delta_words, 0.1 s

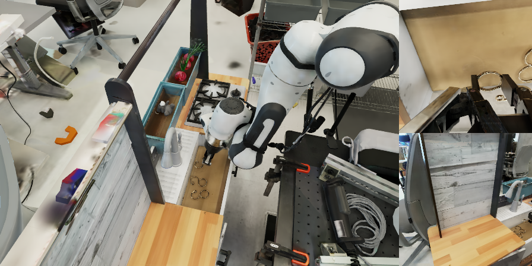R 30 867 584, -19 98 12, -32 5 -94, 34. Camera 945, 0 77 64, 100 0 0

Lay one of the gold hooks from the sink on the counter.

R right 6 up 10 near 3 tipaway 0 close 34
